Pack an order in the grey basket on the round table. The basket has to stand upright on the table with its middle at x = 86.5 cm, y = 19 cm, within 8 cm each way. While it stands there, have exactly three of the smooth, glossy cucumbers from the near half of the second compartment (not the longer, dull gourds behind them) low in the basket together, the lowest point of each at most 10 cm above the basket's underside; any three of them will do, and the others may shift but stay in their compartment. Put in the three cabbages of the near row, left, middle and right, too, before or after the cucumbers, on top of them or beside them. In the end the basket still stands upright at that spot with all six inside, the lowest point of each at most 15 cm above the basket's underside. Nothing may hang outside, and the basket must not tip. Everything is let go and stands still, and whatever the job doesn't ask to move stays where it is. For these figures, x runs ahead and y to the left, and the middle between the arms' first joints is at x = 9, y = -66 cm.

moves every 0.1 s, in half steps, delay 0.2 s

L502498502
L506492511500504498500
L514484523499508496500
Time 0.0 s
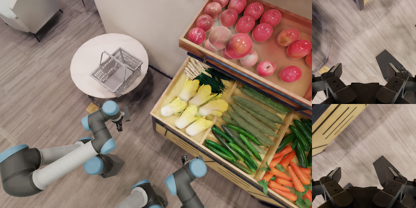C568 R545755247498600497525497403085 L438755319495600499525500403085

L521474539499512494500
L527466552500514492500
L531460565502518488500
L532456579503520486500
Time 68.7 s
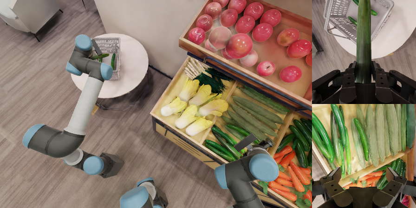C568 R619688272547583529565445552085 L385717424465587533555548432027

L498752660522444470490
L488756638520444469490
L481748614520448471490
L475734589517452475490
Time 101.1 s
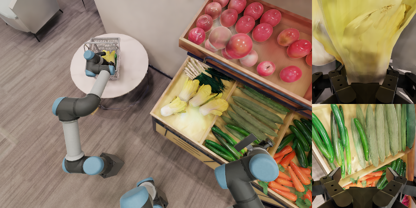C568 R619688272547583529565445552085 L392803466530592527595469498064

L500500500500500500515
L493458484507490507500
L484416466512480514500
L494380454515474519500
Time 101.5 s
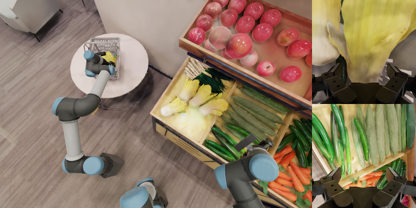C568 R619688272547583529565445552085 L391802465529592528595470499085

L512376456517476519500
L532376457517476519500
L541378457517476519500
L549378458517474519500
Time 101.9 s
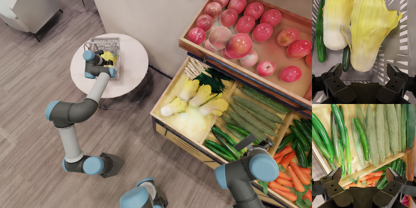C568 R619688272547583529565445552085 L392782457512591539597482513085

L550380459517476519500
L554382459517474519500
L557384458517476519500
L561384457517476519500
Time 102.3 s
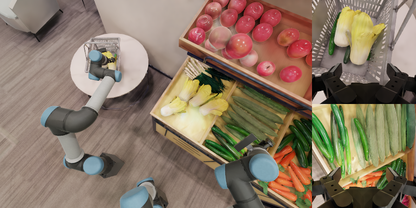C568 R619688272547583529565445552085 L400761449493587548596492528085

L563386457517476519500
L542426473510484512500
L520462490505494505500
L502488500
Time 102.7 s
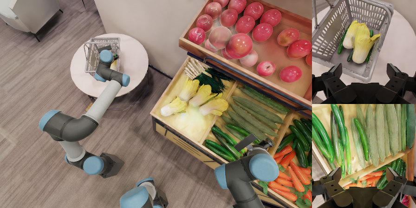C568 R619688272547583529565445552085 L410743442475581553591500542085

L504490501
L502490500
L502490500
L502492500
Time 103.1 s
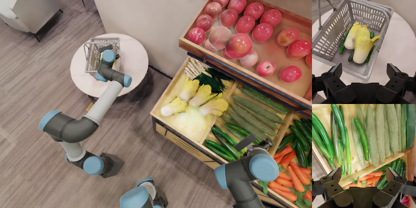C568 R619688272547583529565445552085 L410743442475581553591501541085

L502494500
L502496500
hold
hold
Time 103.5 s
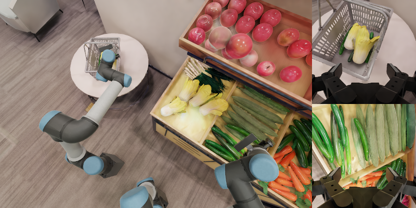C568 R619688272547583529565445552085 L410742442476581554591500541085

hold
L522496492500506500500
L583492469495520503500
L666488429491544506500
L740488380486566512500
L782488329483584515500
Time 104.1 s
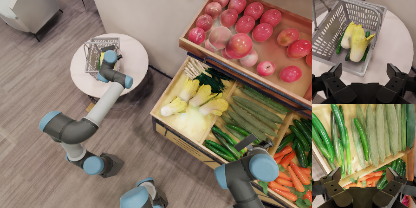C568 R619688272547583529565445552085 L424741437480582555595503530085

L688494377488556512500
L685494348488564512500
L700496299487578516500
L674496323489568514500
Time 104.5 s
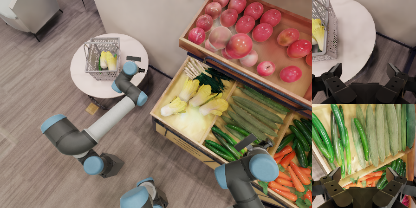C568 R619688272547583529565445552085 L463738413496585553599511489085

L645500313491566515500
L634504287491572517500
L615504312492564513500
L583504330494556511500
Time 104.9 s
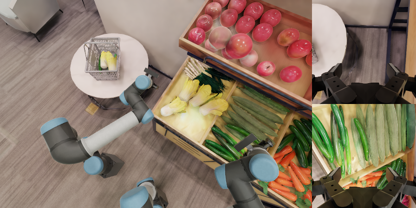C568 R619688272547583529565445552085 L497737373513589544579518442085

L566508333496556511500
L569508305495564513500
L533510380496540509500
L512508447497516506500
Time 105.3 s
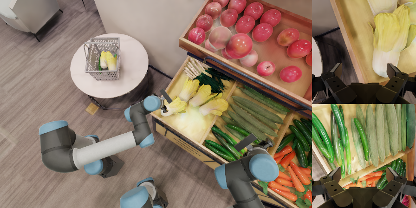C568 R619688272547583529565445552085 L512737341521591535551521416085

L500508488
L498506498
L498506498
L498506498
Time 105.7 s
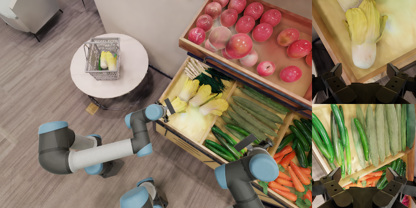C568 R619688272547583529565445552085 L513737335522592533545521413085

L500504500
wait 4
L510530512
L529592538
L540646558
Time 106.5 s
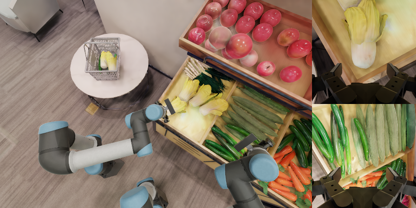C568 R619688272547583529565445552085 L514738335522592533544521413085

L532638555
L513574529
L502522509
hold
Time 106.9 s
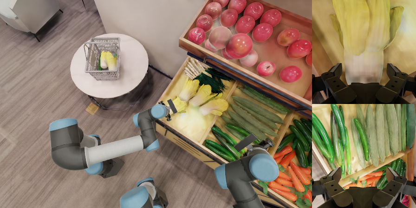C568 R619688272547583529565445552085 L519760344522592533544521413085

hold
hold
L500500502500502500460
L500498502500502500460
L500498500500500500460
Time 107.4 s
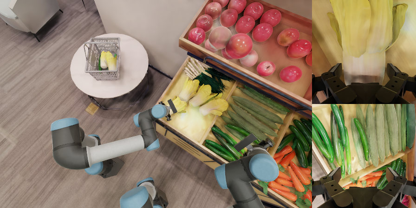C568 R619688272547583529565445552085 L519760344522592533544521413084

L500498500500498500460
L500484500502498500460
L500472500502500500460
L500500500500500500500
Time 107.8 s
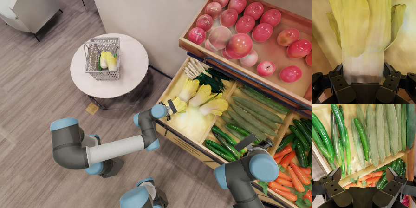C568 R619688272547583529565445552085 L519760343521592532544520413068

L500500500500500500514
L498514500
L498492498
L500494500500500500496
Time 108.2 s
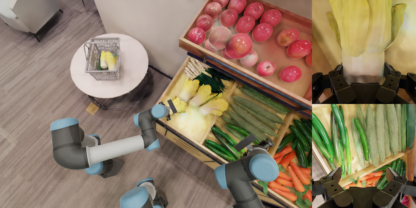C568 R619688272547583529565445552085 L519760343521592532544520412073

L500494500500500500486
L502496500500500498487
hold
hold
